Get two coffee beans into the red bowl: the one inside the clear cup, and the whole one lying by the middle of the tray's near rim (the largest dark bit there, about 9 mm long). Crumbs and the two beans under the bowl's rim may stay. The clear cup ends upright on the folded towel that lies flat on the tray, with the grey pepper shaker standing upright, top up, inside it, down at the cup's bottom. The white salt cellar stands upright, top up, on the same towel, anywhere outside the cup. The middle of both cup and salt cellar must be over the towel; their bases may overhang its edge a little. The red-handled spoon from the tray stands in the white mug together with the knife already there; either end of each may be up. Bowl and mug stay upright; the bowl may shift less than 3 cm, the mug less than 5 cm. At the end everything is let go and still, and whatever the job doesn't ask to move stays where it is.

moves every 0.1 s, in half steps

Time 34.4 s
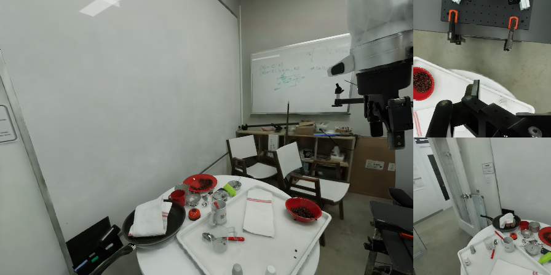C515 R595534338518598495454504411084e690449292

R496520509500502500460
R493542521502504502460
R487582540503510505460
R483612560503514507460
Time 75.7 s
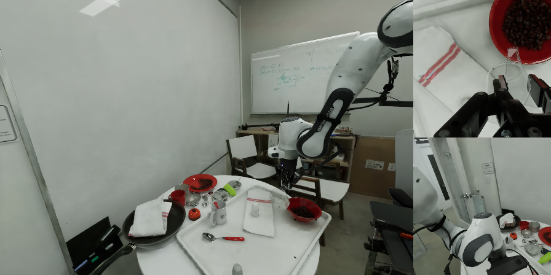C515 R592616435506599511547507412028e636467369

R664466545513476460490
R664468545513478460490
R661470542513478460490
R635478528516482454490
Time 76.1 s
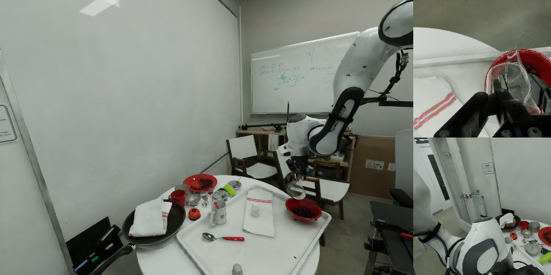C515 R615613445523595521557504418028e635465366

R608484514521486451490
R558496490528492447490
R518506473534494448490
R488520461537498447490
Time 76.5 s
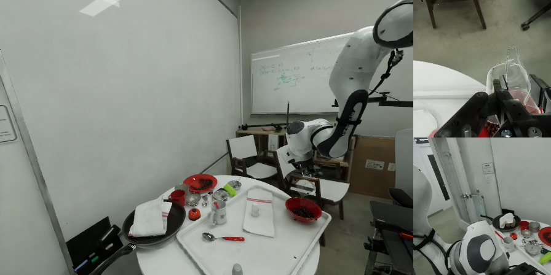C515 R623611446544583535562501422028e627466363

R477528456538500447490
R474532459540500450490
R474532470540500450490
R476534478539498453490
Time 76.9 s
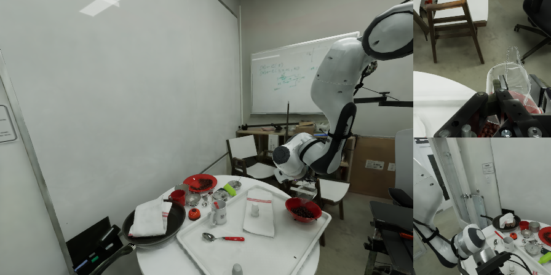C515 R617614438562561549562500422028e611473358

R477534483537498455490
R479534485534498458490
R479534483533500460490
R482534482531502464490
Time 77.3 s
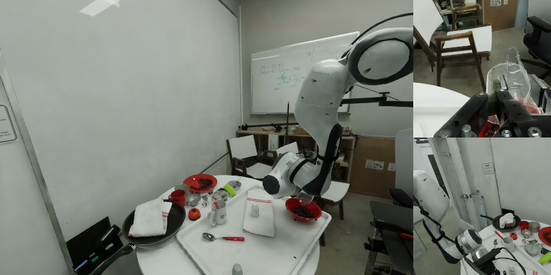C515 R612617436570541558564500423028e599484354

R482534480528504465490
R484534478526504465490
R486534479526506467490
R487532477526506467490
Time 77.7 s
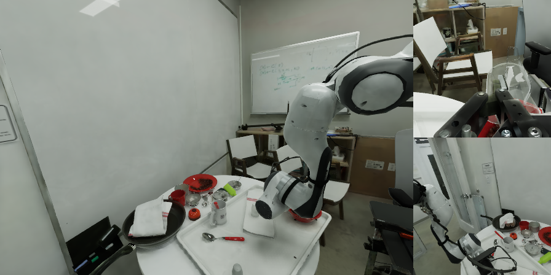C515 R608620432575521563564501423028e589498350

R487532477525504469490
R495528485517504477490
R504522491511504486490
R513516495506506491490
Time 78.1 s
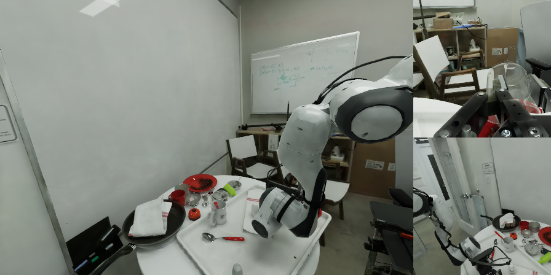C515 R604623430576505565565500424028e585512346

R517506498503508495490
R519504498503508497490
R519504496500506498490
R519506496
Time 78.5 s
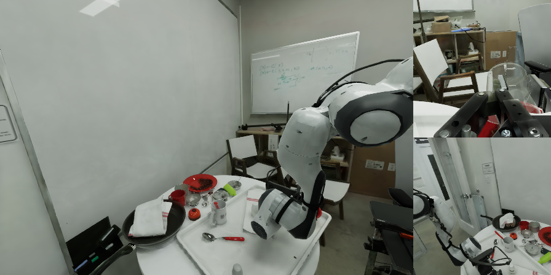C515 R604623430577503564564501423028e584514346

R515506497
R509504496
R503502495
R499500496
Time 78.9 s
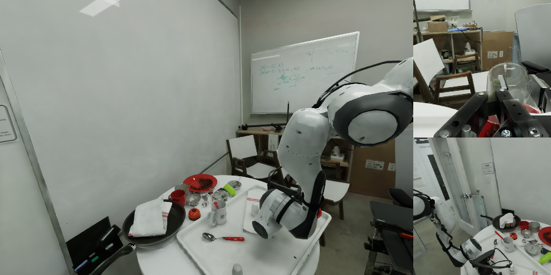C515 R606624430578503563563500422028e585514347

R497500497
hold
hold
R500496502
R500496502
R500496502
R500496502
R500496502
R500496502
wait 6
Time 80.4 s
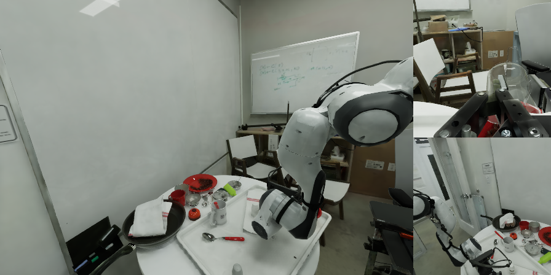C515 R606624430578503563563501422028e585513348

R511482513489500512490
R521464523480500524490
R532442538466500542490
R543422545455502554490
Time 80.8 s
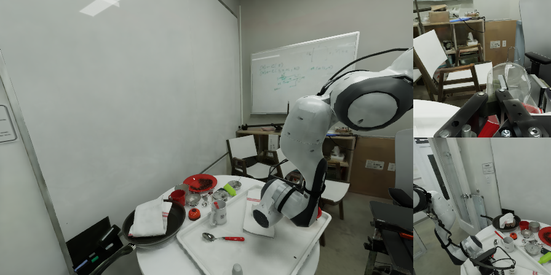C515 R607620435576515563563502423028e589503350

R542420540450504560490
R538424531449506564490
R520444521452506567490
R503464513456506568490
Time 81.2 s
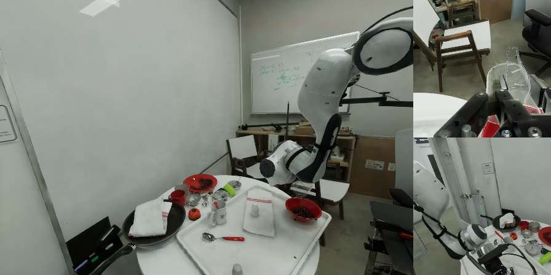C515 R613610443568551553559505419028e606478357

R486486509460508569490
R474502505464512570490
R461514508466516568490
R453520510468518569490
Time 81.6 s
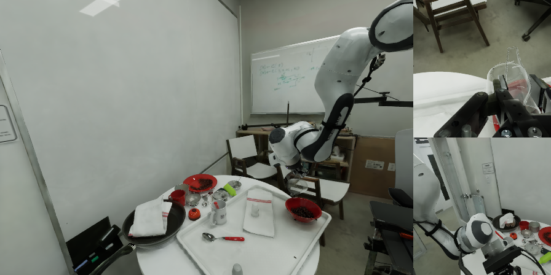C515 R611608446549578538549511414028e621468361

R446526514472518570490
R443530518474518570490
R441530524476518570490
R441530528476520570490
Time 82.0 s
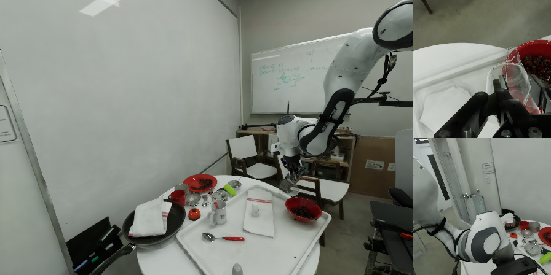C515 R605611448523595522534513407028e632467367

R440532532478520571490
R439538535478520571490
R438542539480520571490
R437544545480522571490
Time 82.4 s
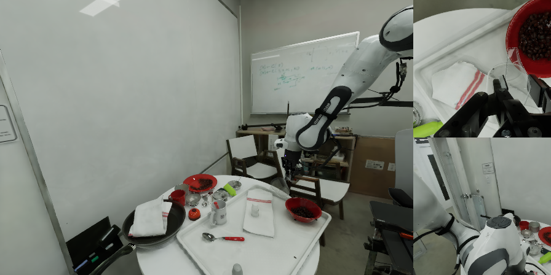C515 R599613449496599510520510403028e644469373

R434548549482522572490
R431552552481524574490
R428568556484524572490
R425584559484524570490
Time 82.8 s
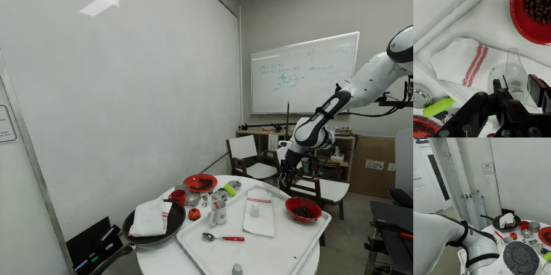C515 R592619453463593500504502400028e664482383

R432600557490518553490
R437612553496514538490
R445610545501510523490
R450602538503506515490
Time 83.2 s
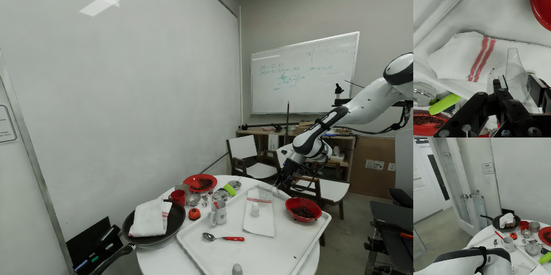C515 R586631456447585498498497400028e672500390

R462584532504504509490
R473572529505502505490
R486554526505502503490
R493542523
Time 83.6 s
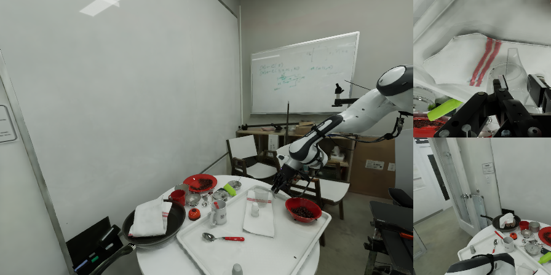C515 R583638458445583499497497400028e670509392

R496534520
R498528516
R497526514
R497526512
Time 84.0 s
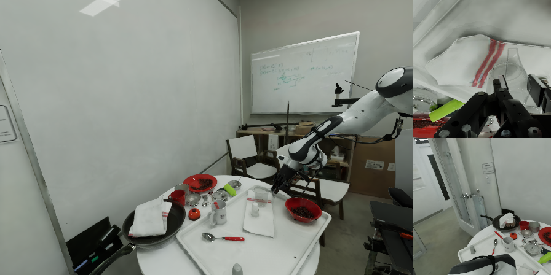C515 R583639459445583499497497400028e670510392

R496524509504500501524
R496518507502500500524
R497510505502500500524
R501502504500500500517
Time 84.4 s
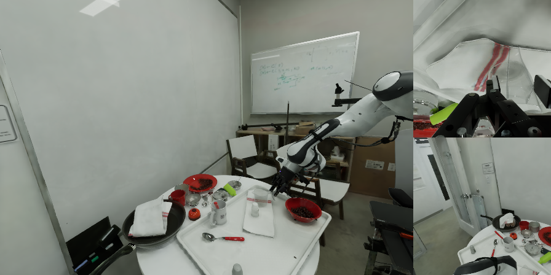C515 R582642460445583501497499400048e669512393

R502498500500500500508
R502496498
R503496497
R503498497
R503498497
R503498497
R503498497
R503498497
R503498497
R503498497
R503498497
R501498496
R501498496
R501498496
R501498496
R501498496
R501498496
R501496496
R501496496
R500496498
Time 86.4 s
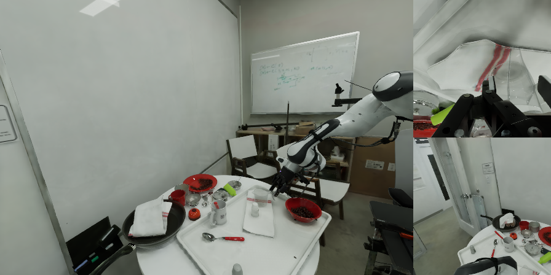C515 R582642460445583501497499400052e669513393

R500496498
hold
hold
hold
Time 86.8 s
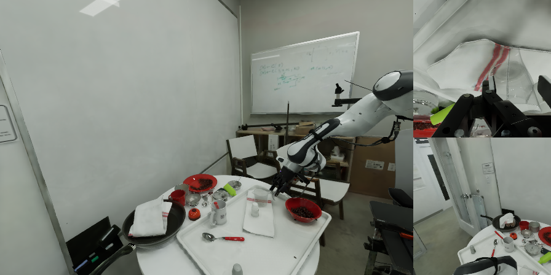C515 R582642460445583501497499400052e669512393

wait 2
R508480502
R516460502
R528420494
R538388486498502498500
R506400444496508491506
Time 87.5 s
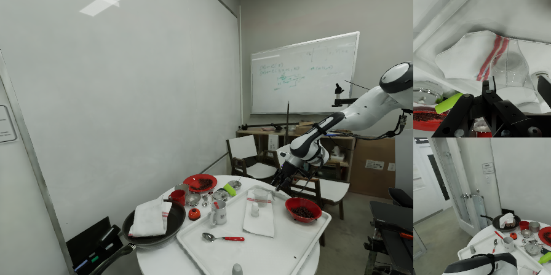C515 R585632461444583501497500400052e671505391

R472426404493514484506
R434464373493518478505
R412488363495522476500
R406502368498524473500
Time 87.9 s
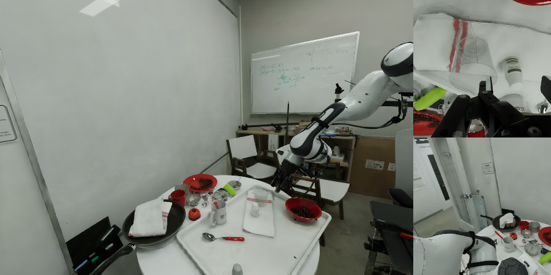C515 R576627442451587499492494400058e663491387

R409502377500524473500
R413500386502524474500
R413496392501524476500
R411494394501526476500
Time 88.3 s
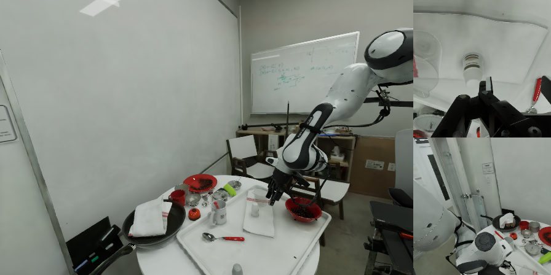C515 R562629422462593499483492402058e639483381

R409494394501526478500
R405494393502524480500
R401496392502524480500
R402500390502524480500
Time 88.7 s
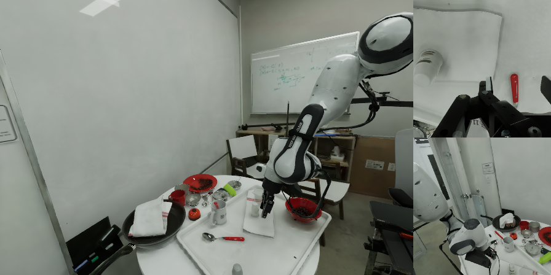C515 R550630405472596500474493404058e619478369

R400502387500524480500
R399504385499522479500
R392504388498522481500
R389506391498522481500
